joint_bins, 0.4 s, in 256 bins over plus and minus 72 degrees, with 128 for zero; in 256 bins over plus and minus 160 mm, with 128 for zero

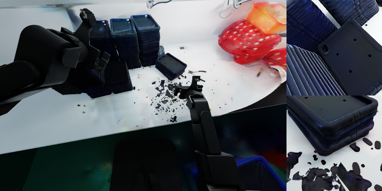R joints 5 4 -1 -105 -4 1 32, 549 -221 122, 93 2 -38, 2 -100 0, 99. L joints 53 -52 -61 133 29 39 -82, 531 212 347, 79 -2 -61, -33 -86 -39, 99. Torso joints 63. Base. Camera 218 26 566, 50 0 -86, 0 -100 0

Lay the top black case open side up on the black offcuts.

128 128 128 128 128 128 128 252 128 128 128 128 128 128 128 253 128 140 118 129
